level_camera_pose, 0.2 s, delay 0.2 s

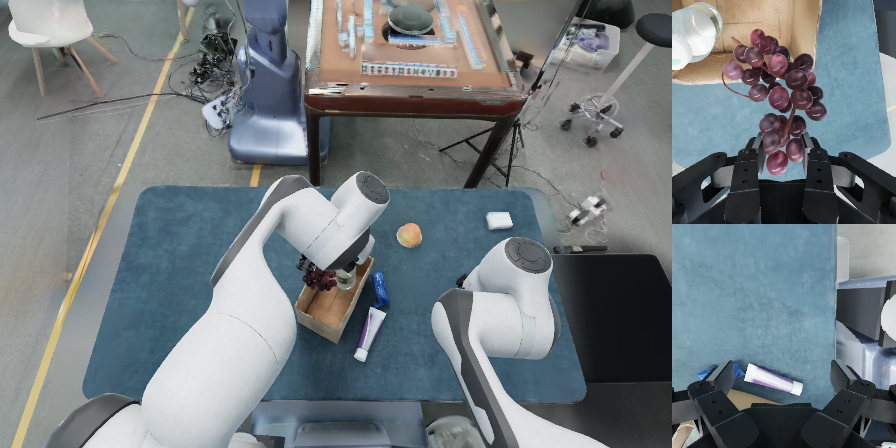R 299 833 236, -1 100 -2, -8 -2 -100, 85. L -50 816 372, -38 92 2, -44 -17 -88, 30. Camera 1136, 2 87 50, 100 -3 0
R575708309499600498492498400085 L487704343462592502456483412030

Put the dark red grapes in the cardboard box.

L499703334445584502470482406000
